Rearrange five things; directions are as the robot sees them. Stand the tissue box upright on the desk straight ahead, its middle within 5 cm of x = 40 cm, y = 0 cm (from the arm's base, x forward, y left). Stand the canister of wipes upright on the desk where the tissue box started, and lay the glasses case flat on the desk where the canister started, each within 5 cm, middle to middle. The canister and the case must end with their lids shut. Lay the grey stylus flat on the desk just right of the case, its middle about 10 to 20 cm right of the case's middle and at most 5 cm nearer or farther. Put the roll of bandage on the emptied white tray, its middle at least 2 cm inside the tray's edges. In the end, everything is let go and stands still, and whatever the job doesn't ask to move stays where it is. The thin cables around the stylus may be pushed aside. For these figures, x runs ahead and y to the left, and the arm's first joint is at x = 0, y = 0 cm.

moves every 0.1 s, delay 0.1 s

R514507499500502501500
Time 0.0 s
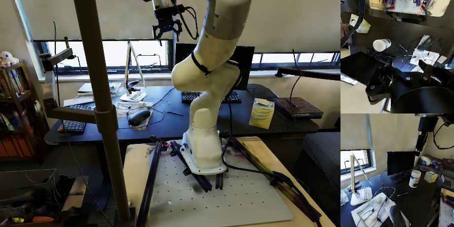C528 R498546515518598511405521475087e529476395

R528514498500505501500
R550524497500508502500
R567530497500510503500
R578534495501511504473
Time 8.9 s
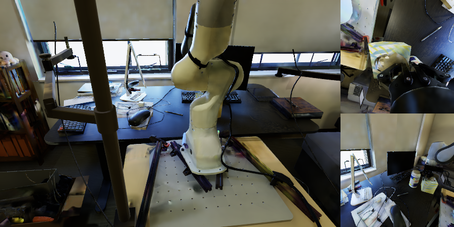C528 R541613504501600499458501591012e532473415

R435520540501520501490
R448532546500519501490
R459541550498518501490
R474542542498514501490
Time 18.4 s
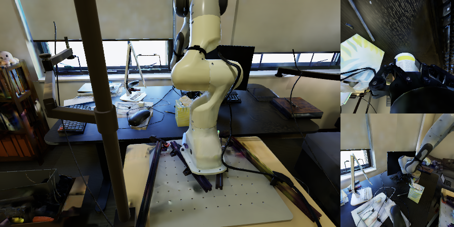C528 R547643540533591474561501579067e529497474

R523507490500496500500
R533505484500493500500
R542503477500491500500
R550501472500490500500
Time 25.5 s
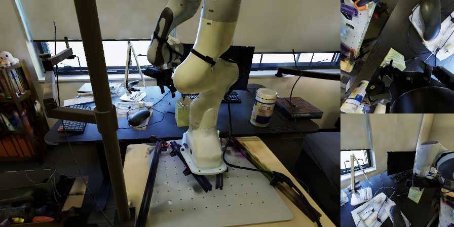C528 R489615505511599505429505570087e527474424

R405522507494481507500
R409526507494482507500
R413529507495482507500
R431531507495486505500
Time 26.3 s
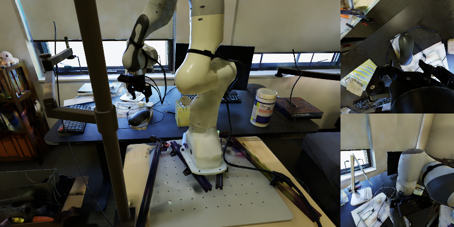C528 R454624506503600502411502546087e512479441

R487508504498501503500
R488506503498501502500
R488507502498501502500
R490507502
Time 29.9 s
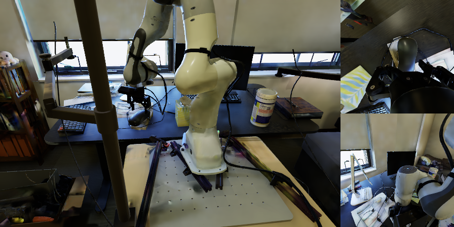C528 R452643503500600499409501542087e504487454

R493533510
R493529510
R493523509
R494517508
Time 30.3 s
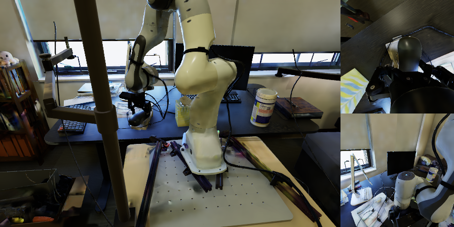C528 R452650504500600498409500541087e501491459

R494513508
R494510508
R494509508502501499460
R494509507502501499460
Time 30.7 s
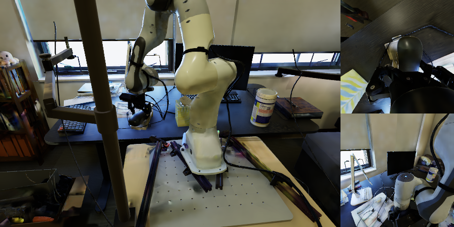C528 R452650505500600499409500541080e500492460

R495509506501500499460
R497508503501500500460
R499506502500500500460
R500506501500500500460
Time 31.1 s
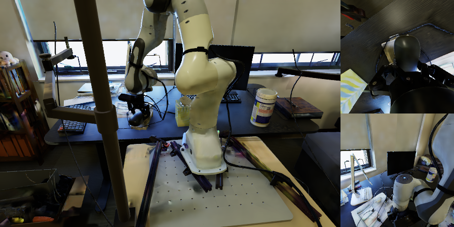C528 R451651505500600500409500541068e499493460

R501506501500500500460
R501506501
R501506501
R501506501
R501506500
R501506500
R501506500
R501506500
R501506500
R501506500
R501506500
R501506500
R501506500
R501493500
R501480500
R505462501
R509445501
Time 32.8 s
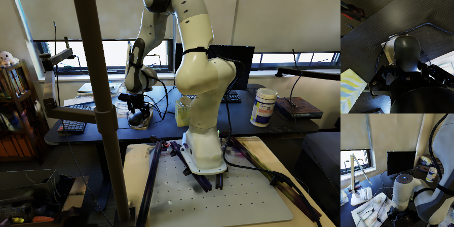C528 R450649507500600501409500541068e501491457

R524428503
R538417502
R555418501
R567423499
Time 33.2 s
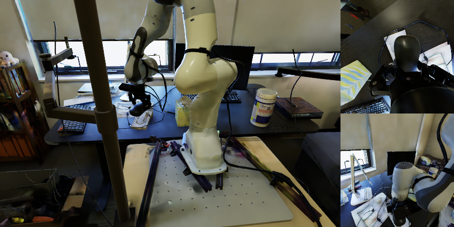C528 R456632512500600502409500542068e509484450

R575432498
R578441497
R580449499
R581455500
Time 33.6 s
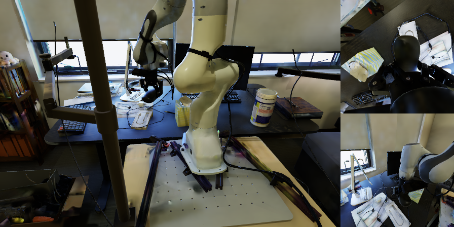C528 R477615517502600502409501542068e520476436

R581462501
R581468501
R580475501
R580481502
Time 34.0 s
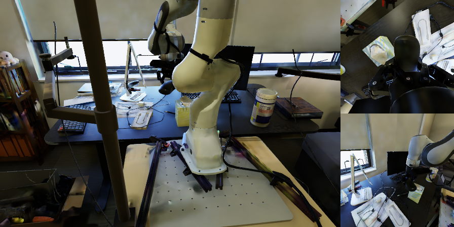C528 R502607523502600502410501543068e528474428

R579489504
R579495505
R577505506
R575513509499497500490
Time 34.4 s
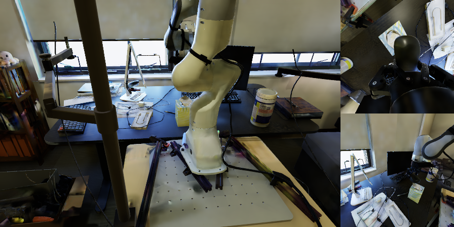C528 R527606526501600501410500544068e532474428

R570527513
R566539516
R558554516
R550564516
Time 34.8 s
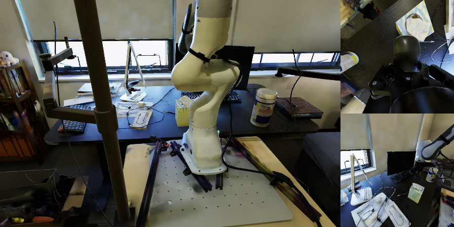C528 R548615529502600501410501543068e534476438

R537573514
R529579513
R518575511
R509569509
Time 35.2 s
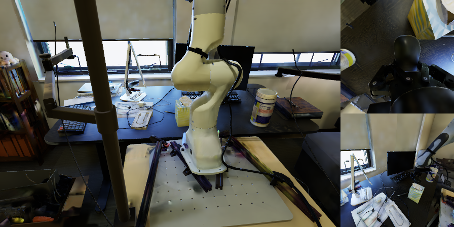C528 R559637531503600500409503542068e534484457

R503553508
R500539508500499503490
R498527507501500503490
R498519507502500503490
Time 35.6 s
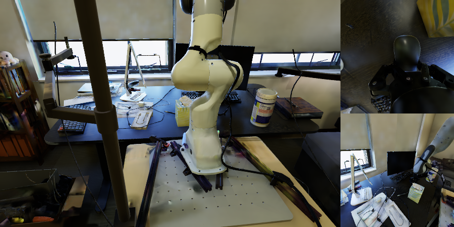C528 R561653532503600499409504542068e536494471

R497510505502500503490
R497503504502500503490
R497499503501500503490
R497499503501500503490
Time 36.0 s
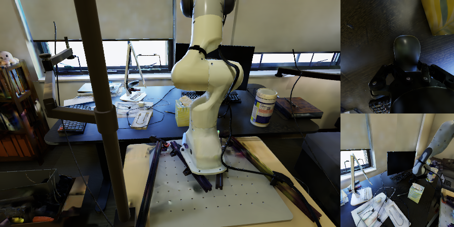C528 R561655532503600499409503542068e536496474

R497499503501500503490
R497499503501500503490
R497499503501500503520
R497499503501500503520
R497499503501500503520
R497499502501500503514
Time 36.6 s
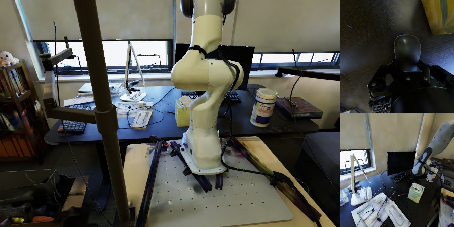C528 R561655533503600499409503542083e537496474

R497499500501500503505
R498499498
R499499498
R499499498
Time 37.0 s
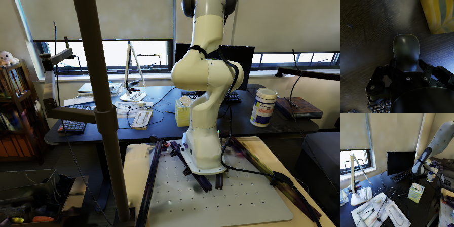C528 R560655533500600500409500542088e538496474

R498499499
R498499499
R499499499
R500498498
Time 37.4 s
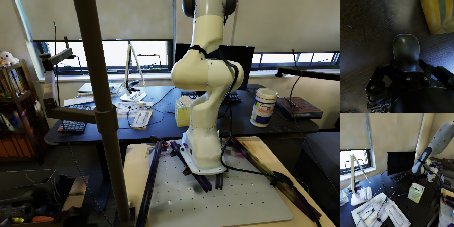C528 R560655533500600500409500542088e538496474

R500498498
R500498498
R500498498
R500498498
R500498498
R500498498
R500498499
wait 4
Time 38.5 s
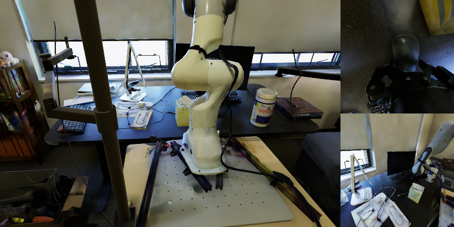C528 R560655533500600500409500542088e538496473

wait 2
R501487500
R501472500
R496460504500504500500
R489452506499508500500
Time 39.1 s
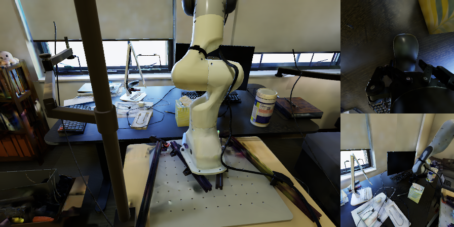C528 R560650534500600502410500543088e537493470

R474461514498519500460
R461474521498528500460
R452487523497535500460
R448496525497538500460
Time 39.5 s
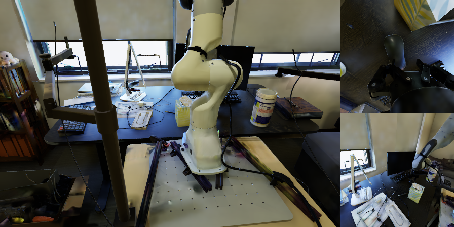C528 R550640540500600503423498564066e531488464

R448499524497540500462
R448500522497540499471
R447501517497541499480
R446502513497542499490
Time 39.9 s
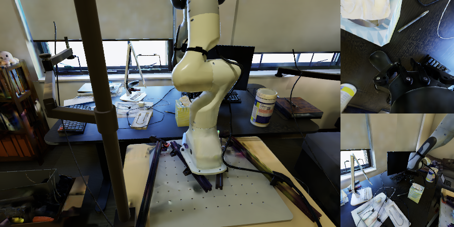C528 R533637545500600502454498589029e523488463

R445503506497542500500
R446503500497542500500
R447503493497542500500
R448502488497542499500e468503490
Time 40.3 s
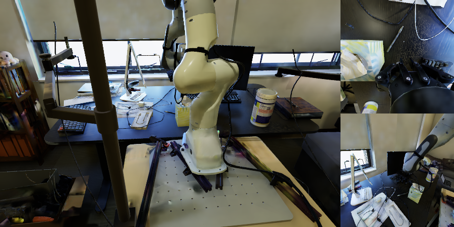C528 R515636544499600502495498600028e515488461

R453501483497539499500e471501487
R457501478498536499500
R469501480498529499500
R480500482498522499500
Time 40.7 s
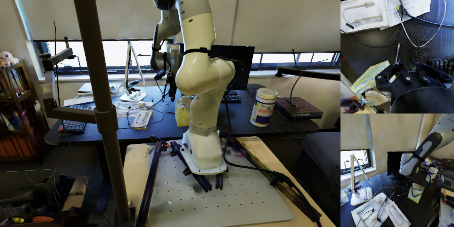C528 R500636538500600500532500595028e508488458

R492499490499514500500
R499497496499508500500
R502497499499504500500
R501497500
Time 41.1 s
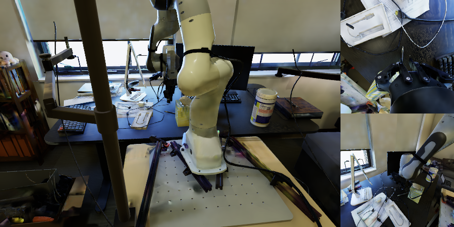C528 R498637536500600500541500591028e506487456

R500498500
R499498499
R499498499
hold
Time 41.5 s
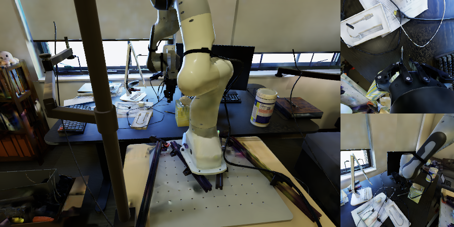C528 R498636536500600500542500591028e506487456

hold
hold
hold
hold
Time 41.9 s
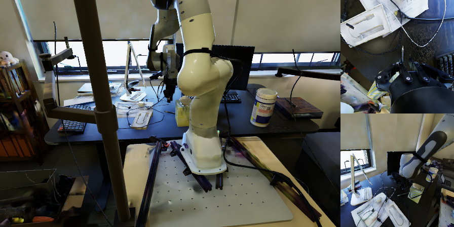C528 R498636535500600499543501590028e506488456

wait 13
R500516500
R500530500
R499545500
R497555502
R498553504
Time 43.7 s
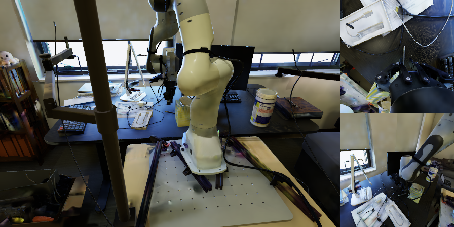C528 R498643534501600497543502590028e503491459

R499548506
R499538507
R498531507503499502500
R497520507503499502500
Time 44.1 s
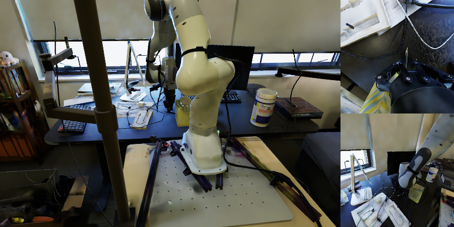C528 R498655534502600497543502590028e500498466

R498512506503500502500
R498507505502500502500
R498505504502500502500
R498506503502500502500
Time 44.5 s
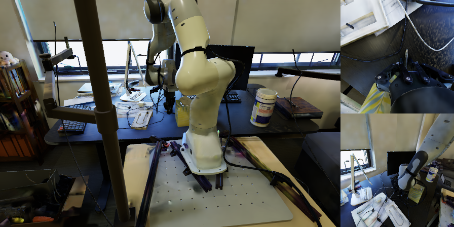C528 R498657535502600498543501590028e499500468

R498506502
R499505502502500502472
R500505501501500501472
R500505499500500500475
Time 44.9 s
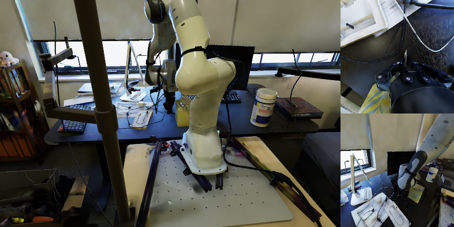C528 R498657536500600499543501590015e500500469

R500502498500499500484
R500502498500499500491
R500502498500500500491
R500502498500500500491
R500502498
R500502498
R500502498
R500502498
R500502498
R500502498
R500502498
R500502498
R500502498
R500502498
R500502498
R500502498
R500489498
R500476498
R508458499500492500491
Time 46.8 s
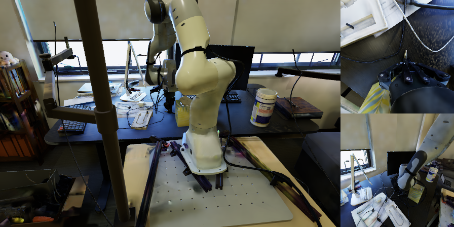C528 R498656536500600500542500591008e501498467

R515441500500485500491
R536434499499476500491
R555434497498471500491
R571444493498468501491
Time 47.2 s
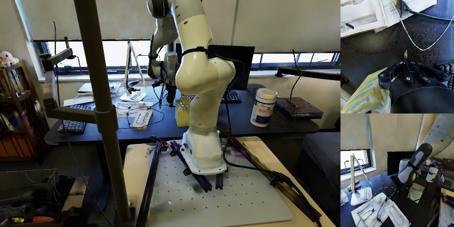C528 R505643541501600502524498597008e506493463

R580454491497466501491
R584466488497465501491
R583474487497465500491
R582482485498465500491
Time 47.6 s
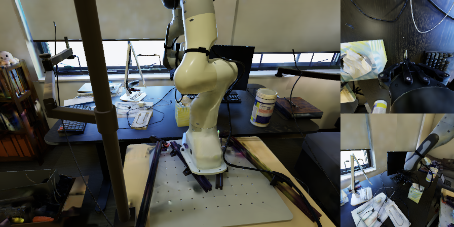C528 R531633543501600501490499599008e519487460

R580487484498464500491
R580493481498464500491
R579497480498464500491
R577503479498464500491
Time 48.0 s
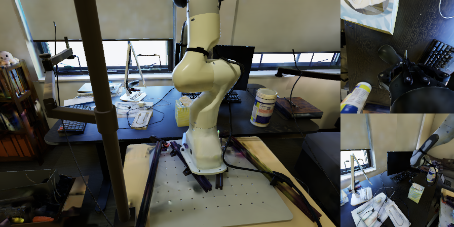C528 R560632540501600501451499587008e530486461

R575509480498464500491
R572520481498464500491
R570529484499465500491
R558541488499467500491
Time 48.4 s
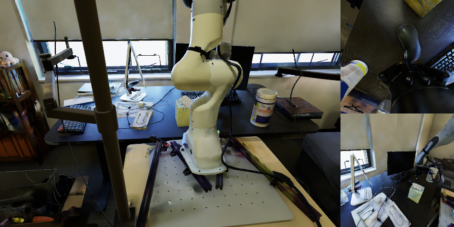C528 R581636533501600500426500567008e539488463

R548550491500470500491
R529548497500477500491
R515543502500484500491
R505533506500491500491
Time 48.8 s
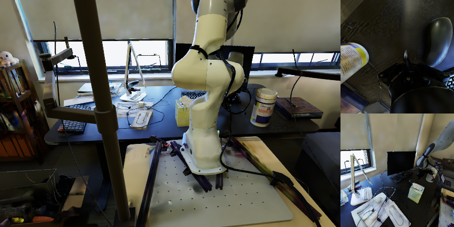C528 R593650529500600499411500546008e547495470

R501524508501495500491
R500513508
R502505506
R503500504
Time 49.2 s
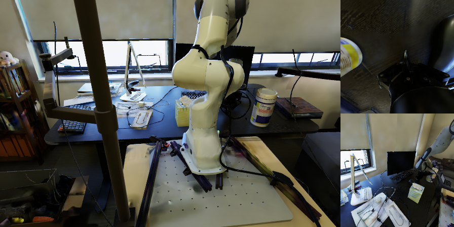C528 R592656530500600499409500542008e550500475

R503497503
R502497503501500499519
R502497502501500499519
R501498502501500499519
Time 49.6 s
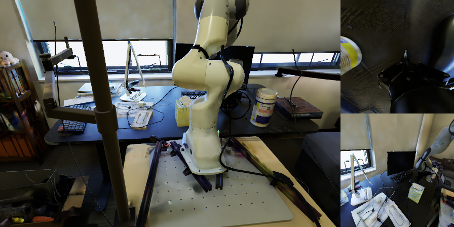C528 R593656530500600500409500542017e550501475

R500498501500500499510
hold
hold
hold
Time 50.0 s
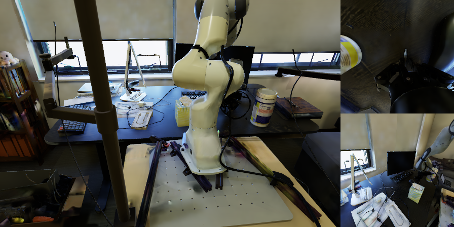C528 R593656531500600500409500542028e550501475

hold
R501499499
R501499498
R502499498
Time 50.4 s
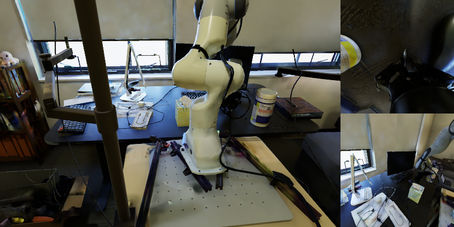C528 R593656531501600500409501542028e550501475

R501499498
hold
hold
hold
